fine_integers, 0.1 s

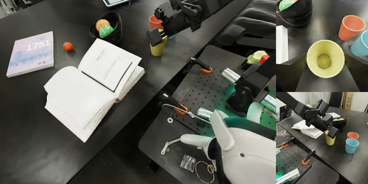R 403 -82 105, 69 -14 -71, -20 -98 0, 75. Camera 111 369 478, 38 -38 -84, -76 -65 -5
40257,-8152,10452,28175,-2788,11662,7487

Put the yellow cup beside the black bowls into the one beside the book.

40263,-8154,9879,28194,-2779,11642,6950
